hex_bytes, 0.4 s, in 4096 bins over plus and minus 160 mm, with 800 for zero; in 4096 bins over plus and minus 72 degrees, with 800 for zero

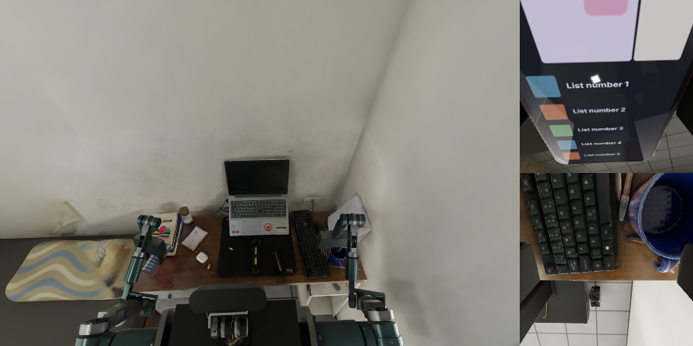R 333 1111 541, -1 100 0, 100 1 3, 80. L -572 1162 526, -7 98 -20, 95 0 -32, 80. Camera 1266, -1 71 70, 100 2 0

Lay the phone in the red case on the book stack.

800800800800800800000C5D4E86AE7E97FF79E22B
